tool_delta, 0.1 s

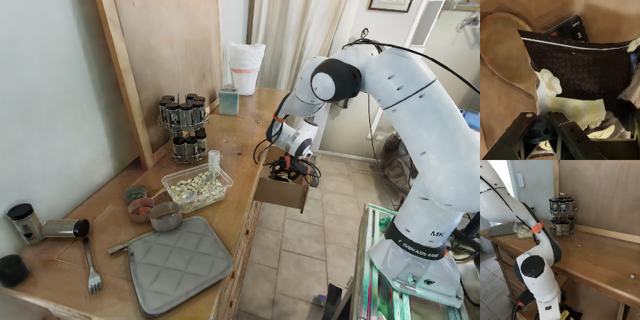R 238 702 939, -22 97 10, -94 -24 26, 55. Camera 505, 3 53 85, 100 -5 0

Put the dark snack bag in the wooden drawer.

R498500500499499498500
